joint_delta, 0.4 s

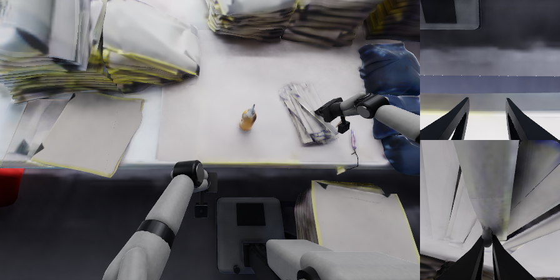R joints -69 31 -82 -57 -112 -32 13, 566 -213 61, 41 16 -90, -56 82 -11, 9. L joints -94 80 -112 -109 -66 -49 -21, 221 322 90, -2 0 -100, 0 100 0, 40. Camera 162 297 754, 35 0 -94, 1 -100 0

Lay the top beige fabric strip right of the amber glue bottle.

R416545492335701417312491 L500500500500500500500499
